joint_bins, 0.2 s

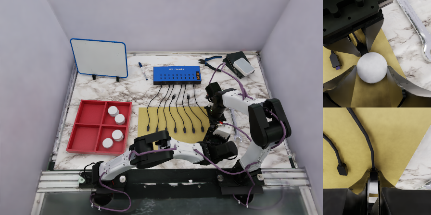R joints 17 100 57 -44 0 10, 250 -217 24, 4 2 -100, 13 -99 -1, 12. L joints -82 136 91 3 -52 -35, 200 -220 31, 85 -34 -41, -38 -93 -2, 48. Camera -162 41 962, 49 0 -87, -1 -100 0

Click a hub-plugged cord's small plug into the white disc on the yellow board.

128 128 128 128 128 128 0 128 128 128 128 128 128 107
